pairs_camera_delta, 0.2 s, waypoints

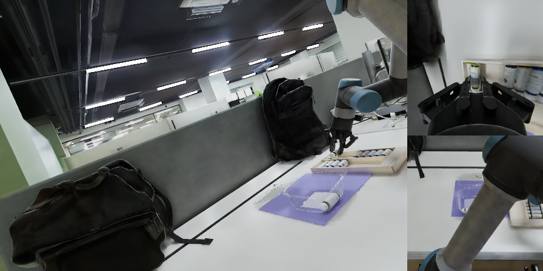R 581 64 951, 4 93 37, 57 28 -77, 21. Camera 381, -37 -93 -5

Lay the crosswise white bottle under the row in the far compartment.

position x=+3 y=+11 z=+2 rotation rx=+1.7 ry=-0.5 rz=-2.6 grip=-21
